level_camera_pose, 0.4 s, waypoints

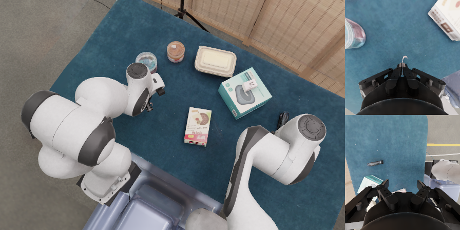R 336 1025 183, 1 100 0, -53 0 -85, 85. L -119 1258 436, -1 100 -2, 47 -2 -88, 3. Camera 1341, 0 96 29, 100 0 0
R584756296501600500447500415085 L470814359499600498547498412003

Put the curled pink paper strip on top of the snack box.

L507809346498600499547500412000
